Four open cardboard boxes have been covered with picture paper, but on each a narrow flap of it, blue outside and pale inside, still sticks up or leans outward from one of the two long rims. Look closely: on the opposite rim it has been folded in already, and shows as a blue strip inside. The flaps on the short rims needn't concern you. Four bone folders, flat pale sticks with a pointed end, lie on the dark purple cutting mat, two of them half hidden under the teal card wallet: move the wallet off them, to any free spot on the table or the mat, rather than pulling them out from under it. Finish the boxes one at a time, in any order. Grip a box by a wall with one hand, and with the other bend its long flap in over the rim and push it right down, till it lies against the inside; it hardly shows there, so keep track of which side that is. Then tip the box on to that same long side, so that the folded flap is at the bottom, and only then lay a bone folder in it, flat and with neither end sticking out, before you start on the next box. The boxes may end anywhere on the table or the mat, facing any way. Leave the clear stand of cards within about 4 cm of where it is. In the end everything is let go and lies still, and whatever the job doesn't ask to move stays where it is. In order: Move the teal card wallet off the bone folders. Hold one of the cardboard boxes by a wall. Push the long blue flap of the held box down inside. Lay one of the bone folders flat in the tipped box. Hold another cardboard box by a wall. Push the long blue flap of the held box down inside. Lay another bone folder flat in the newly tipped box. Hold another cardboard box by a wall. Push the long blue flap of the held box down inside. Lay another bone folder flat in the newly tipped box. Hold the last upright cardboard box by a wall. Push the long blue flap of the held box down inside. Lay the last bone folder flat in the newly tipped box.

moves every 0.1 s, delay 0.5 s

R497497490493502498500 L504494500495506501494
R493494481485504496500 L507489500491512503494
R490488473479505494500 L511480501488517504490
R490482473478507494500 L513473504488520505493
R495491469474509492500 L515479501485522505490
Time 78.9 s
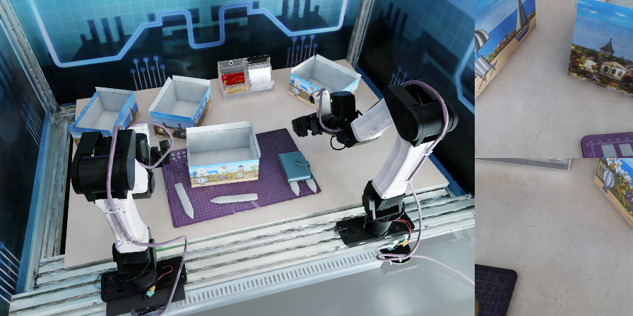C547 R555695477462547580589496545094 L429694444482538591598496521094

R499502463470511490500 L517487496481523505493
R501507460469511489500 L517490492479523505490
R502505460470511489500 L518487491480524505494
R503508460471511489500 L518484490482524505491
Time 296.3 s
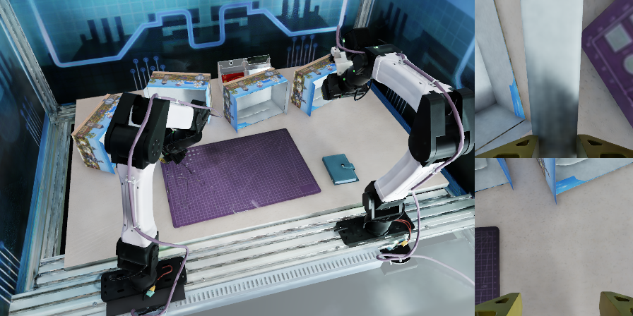C547 R570666469486582555597500525043 L435701441433569527561572467022

L489504511508493506500
L492503509507494505500
L495503508506496504500
L497503506505497504500
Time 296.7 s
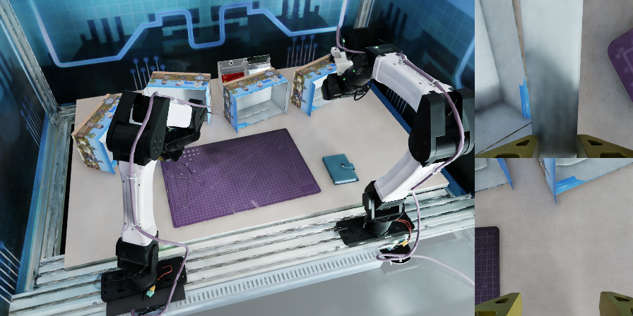C547 R570666469486582555597500525043 L431701444429566525560575473022

L497503506505497504500
L497503506505497503500
L497504506504497503500
L498503505504498503500
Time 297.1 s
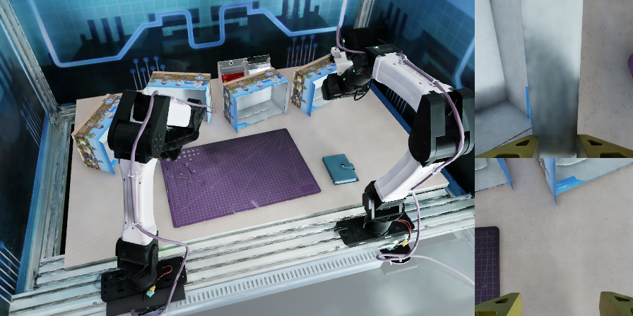C547 R570666469486582555597500525043 L429701445427563525559577478022

L498502503503499502500
L499499502
hold
L500501498
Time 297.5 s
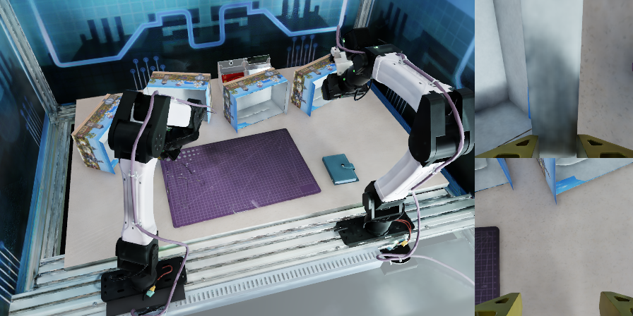C547 R570666469486582555597500525043 L429702445426562525559578480022

L500502498
L500502498
L500502498
L500502497
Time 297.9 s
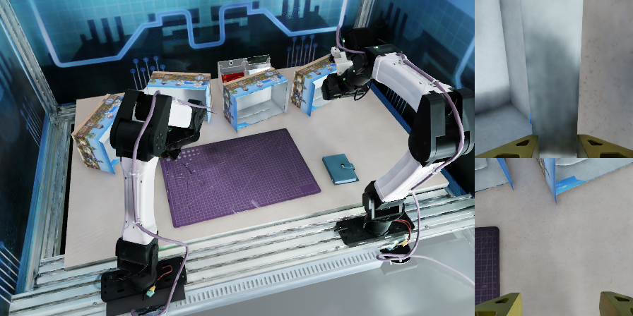C547 R570666469486582555597500525043 L428702447424560526557580483022

L500502497
L500502497
L489503501
L479505504
L470505508
L468505511
L470505513
L473506515499504499500
L473508515499504498500
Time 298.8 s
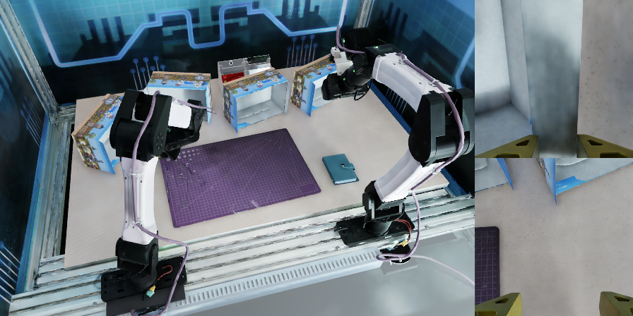C547 R570666469486582555597500525043 L427702447424559526557580484022

L474510516499504498500
L475511516499505497500
L478511516499505497500
L487509514499505497500
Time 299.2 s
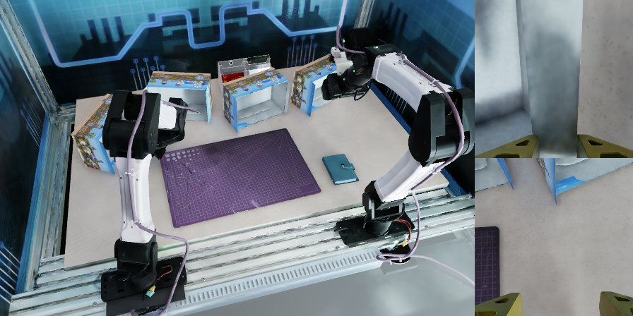C547 R570666469486582555597500525043 L415703449422558523556582486022

L491508514500505497500
L493507515500506496500
L491505515501505496500
L493504514501504497500
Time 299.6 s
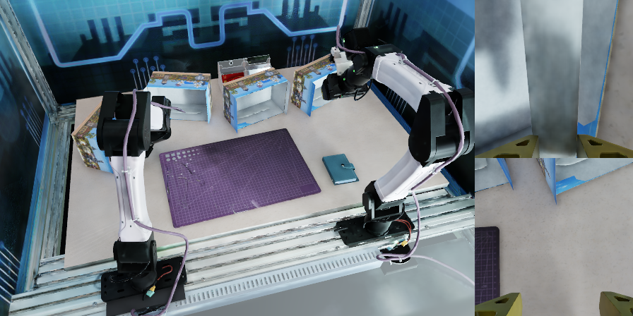C547 R570666469486582555597500525043 L405704451421557522556582486022

L495503514502504497500
L497503515502505497500
L496502516503504497500
L494502516503504497500
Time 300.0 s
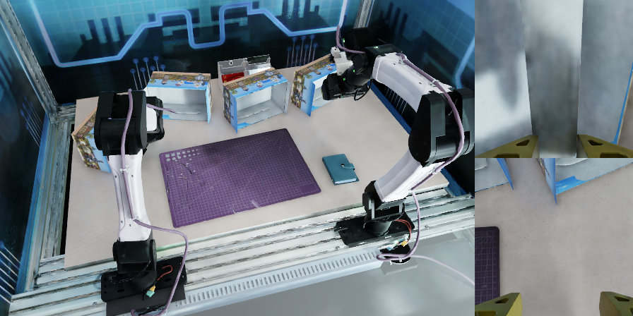C547 R570666469486582555597500525043 L400706452421558522555582484022

L494502516502504497500
L496501516503504497500
L499499516503504497500
L501497516504504497500
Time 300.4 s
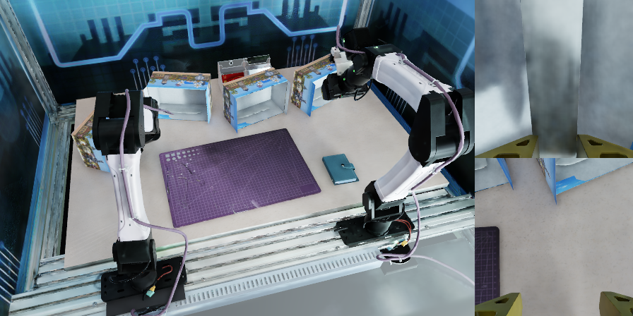C547 R570666469486582555597500525043 L397707453421558522555581483022

L502497516504504497500
L502497516504504497500
L502497515504504497500
L502497513503503497500
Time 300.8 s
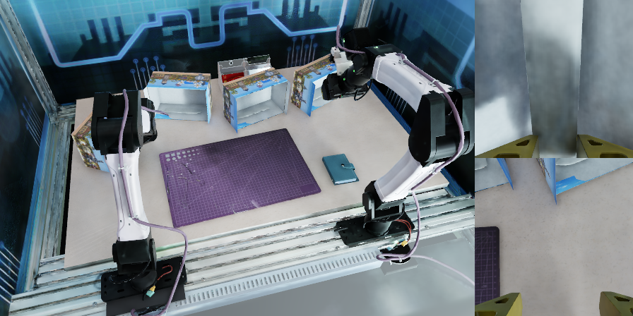C547 R570666469486582555597500525043 L395709452421558521555581482022

L501499509502502498500
L501500505
hold
hold
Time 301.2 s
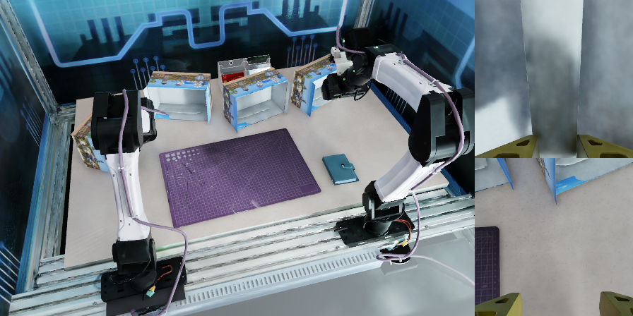C547 R570666469486582555597500525043 L395708454422559523556581482022

hold
hold
hold
L499500499500499500514
